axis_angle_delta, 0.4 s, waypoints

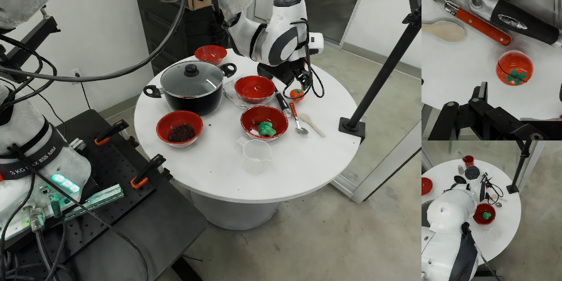R 787 -196 91, 39 -10 -92, 25 97 0, 83. Camera 61 -467 594, 45 47 -75, 69 -72 -4

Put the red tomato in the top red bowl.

position: 2.7 -0.8 -6.3; rotation: -0.86 -0.50 -0.03 0.2; gripper: 8.3
